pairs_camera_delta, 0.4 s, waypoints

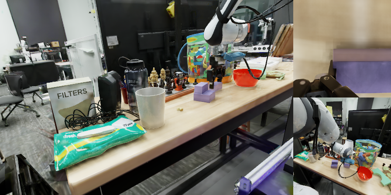R 369 -60 857, 8 94 33, -77 26 -58, 72. Camera 271, -8 -94 -32

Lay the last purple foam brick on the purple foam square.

position x=-35 y=-52 z=-67 rotation rx=-0.6 ry=-3.5 rz=-1.6 grip=-40
